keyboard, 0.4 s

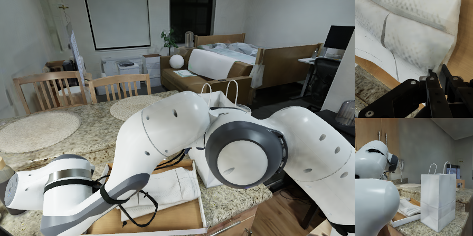R -218 588 468, 44 72 54, -80 59 -13, 10. Camera 649, 0 49 87, 100 0 0

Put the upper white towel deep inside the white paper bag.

> x10
